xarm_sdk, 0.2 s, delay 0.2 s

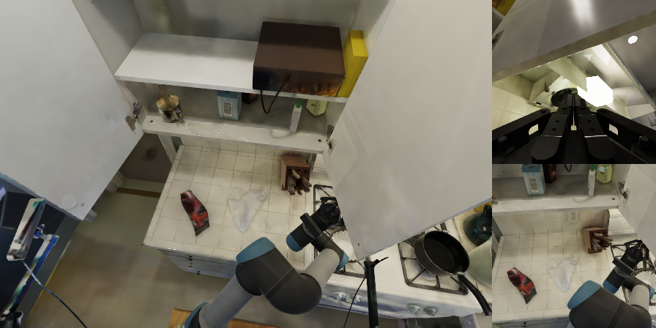R 552 -345 414, 41 -50 76, -77 -64 0, 1. Camera 155 -43 1186, 53 8 -84, 15 -99 0
arm.set_servo_cartesian([551.5, -345.1, 414.1, -0.2, -40.5, 129.6])
arm.set_gripper_position(11)

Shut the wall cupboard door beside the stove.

arm.set_servo_cartesian([550.8, -342.4, 451.7, -0.2, -40.3, 129.7])
arm.set_gripper_position(0)
